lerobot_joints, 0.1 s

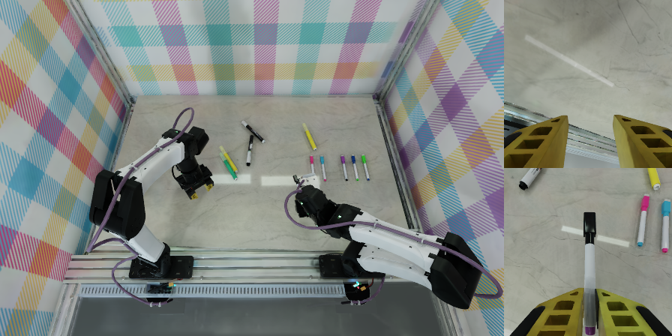R joints 51 53 22 -19 25 26, 214 -160 93, 70 17 -70, 25 -97 2, 8. L joints -22 93 68 -71 10 -55, 227 182 107, -17 -13 -98, 56 -83 1, 37. Camera -169 1 952, 50 1 -87, 0 -100 -1
{"right_j1.pos": 50.7, "right_j2.pos": 53.1, "right_j3.pos": 22.4, "right_j4.pos": -19.4, "right_j5.pos": 24.9, "right_j6.pos": 26.5, "right_grip.pos": 9, "left_j1.pos": -21.6, "left_j2.pos": 92.7, "left_j3.pos": 68.1, "left_j4.pos": -71.0, "left_j5.pos": 10.1, "left_j6.pos": -55.4, "left_grip.pos": 40}

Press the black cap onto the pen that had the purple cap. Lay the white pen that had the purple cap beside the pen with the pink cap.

{"right_j1.pos": 39.7, "right_j2.pos": 52.3, "right_j3.pos": 19.7, "right_j4.pos": -14.6, "right_j5.pos": 17.1, "right_j6.pos": 17.8, "right_grip.pos": 0, "left_j1.pos": -18.6, "left_j2.pos": 89.3, "left_j3.pos": 66.5, "left_j4.pos": -73.4, "left_j5.pos": 8.6, "left_j6.pos": -51.8, "left_grip.pos": 41}
